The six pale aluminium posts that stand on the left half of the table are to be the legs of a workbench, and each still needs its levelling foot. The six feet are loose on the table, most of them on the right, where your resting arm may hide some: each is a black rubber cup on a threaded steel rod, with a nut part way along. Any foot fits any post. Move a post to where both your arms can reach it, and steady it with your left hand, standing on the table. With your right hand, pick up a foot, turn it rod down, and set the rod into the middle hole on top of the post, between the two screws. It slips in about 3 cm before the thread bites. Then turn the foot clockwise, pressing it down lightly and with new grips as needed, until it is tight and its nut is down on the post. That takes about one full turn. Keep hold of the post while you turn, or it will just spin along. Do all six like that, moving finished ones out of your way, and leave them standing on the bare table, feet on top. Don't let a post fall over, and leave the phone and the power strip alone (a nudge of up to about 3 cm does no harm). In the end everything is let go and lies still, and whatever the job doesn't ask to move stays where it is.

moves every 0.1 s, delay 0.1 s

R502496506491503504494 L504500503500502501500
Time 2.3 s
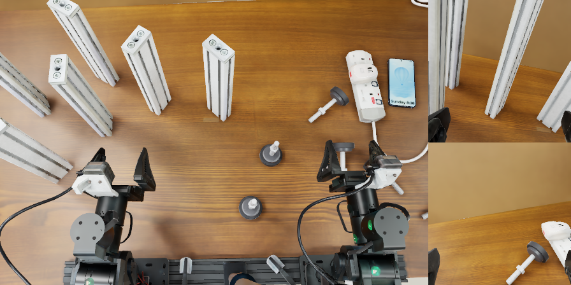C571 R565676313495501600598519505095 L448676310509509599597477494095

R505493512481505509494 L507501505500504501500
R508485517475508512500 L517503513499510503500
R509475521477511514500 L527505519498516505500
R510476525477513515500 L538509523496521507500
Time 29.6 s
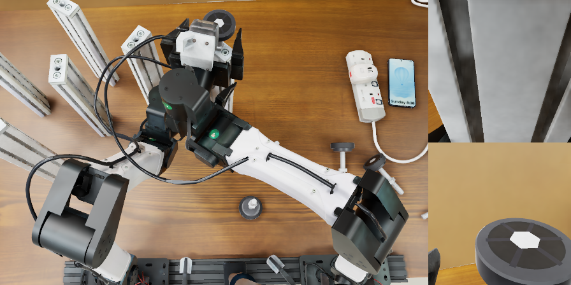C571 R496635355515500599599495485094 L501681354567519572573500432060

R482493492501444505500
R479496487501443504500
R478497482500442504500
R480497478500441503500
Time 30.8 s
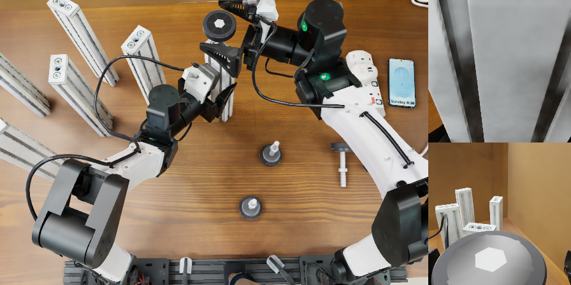C571 R492634355404500528528501596094 L501681354567519572573500432060

R503497478499456500500
R504497481500467501500
R506495485503476502500
R507496487502485501500
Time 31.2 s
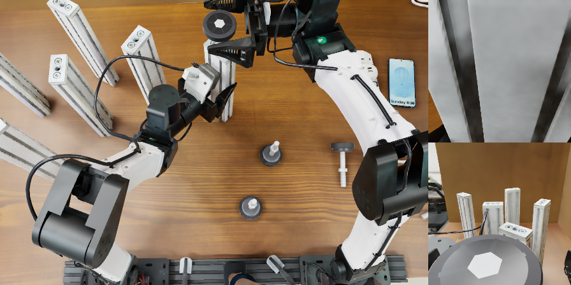C571 R490633353401499488488503599094 L501681354567519572573500432060

R507497491500491500500
R507498493500495500500
R506499496501497500500
R506499498
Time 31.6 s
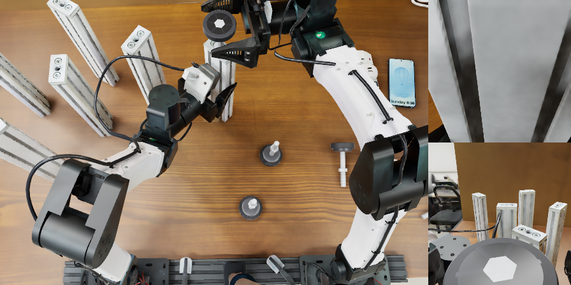C571 R491633351402499482482504598094 L501681354567519572573500432060

R506498498502498501500
R505498499
R503500499
R501503499497499499500
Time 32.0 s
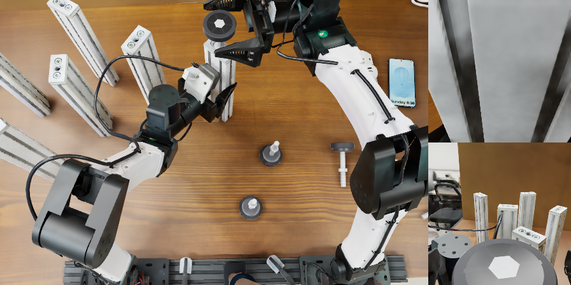C571 R492632351402498480480499598094 L501681354567519572573500432060

R500504500497500499500
R500503500
hold
hold
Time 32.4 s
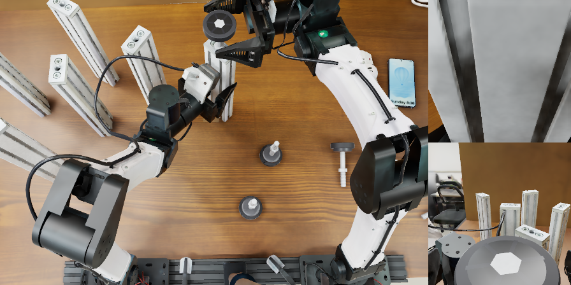C571 R492632350402498480480503598094 L501681354567519572573500432060

hold
R500501501500500500460
R500500501500500500460
R500500501500500500472
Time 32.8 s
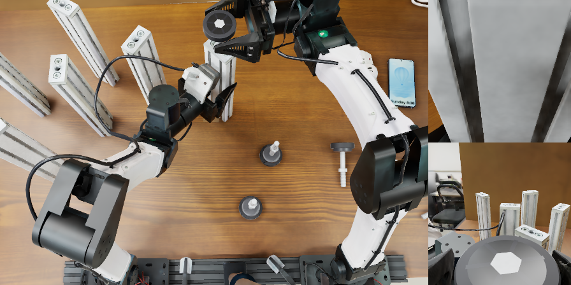C571 R492632351402498480480502598057 L501681354567519572573500432060

R500500500500500500488
R500500500500500500488
R500500500500500500488
R499502505500507500490
R499503510501514500490
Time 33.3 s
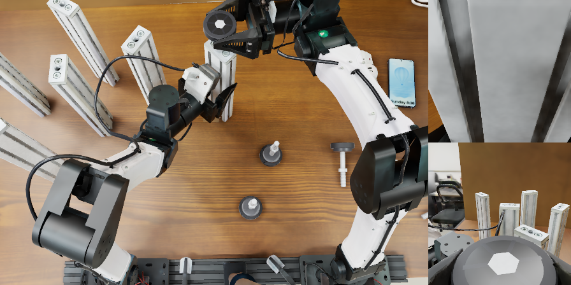C571 R492632351402498480480502598057 L501681354567519572573500432060

R499504513500523500490
R500504517500531500490
R502504519499539500490
R505504520499544500490
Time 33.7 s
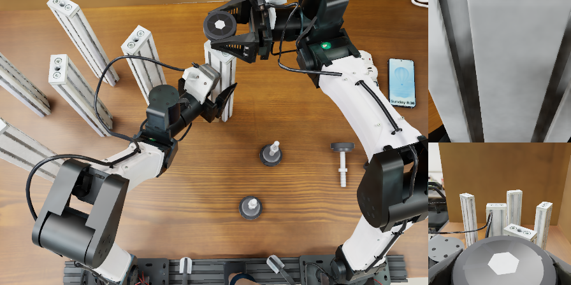C571 R492632352400498501501501600057 L501681354567519572573500432060

R508504521499548500490
R511504521499549500490
R514504520499551500490
R517504519499551500490
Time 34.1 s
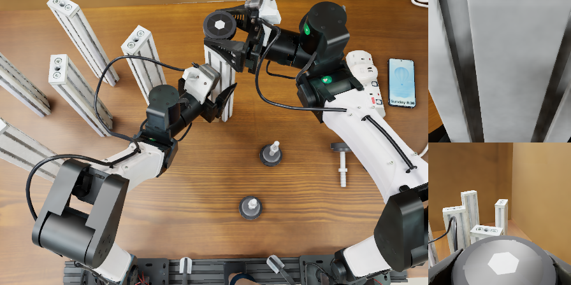C571 R493633353407499537537501593057 L501681354567519572573500432060

R515504515499549500490
R514504510499546500490
R515504508499541500490
R516504506500536500490
